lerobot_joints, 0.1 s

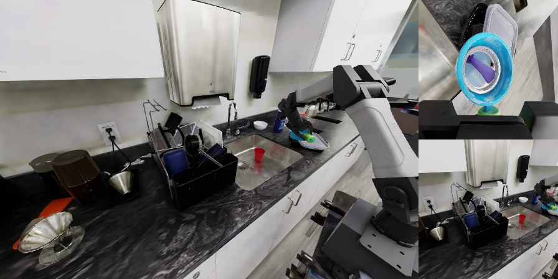R joints -30 137 110 -51 41 -3, 339 -326 293, -20 -65 -74, -44 -61 66, 34. Camera 84 463 620, 75 -47 -47, -53 -84 -1
{"j1.pos": -29.9, "j2.pos": 137.2, "j3.pos": 110.3, "j4.pos": -51.5, "j5.pos": 41.2, "j6.pos": -3.4, "grip.pos": 46}

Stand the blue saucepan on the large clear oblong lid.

{"j1.pos": -30.7, "j2.pos": 133.7, "j3.pos": 109.7, "j4.pos": -49.1, "j5.pos": 40.3, "j6.pos": -5.4, "grip.pos": 0}
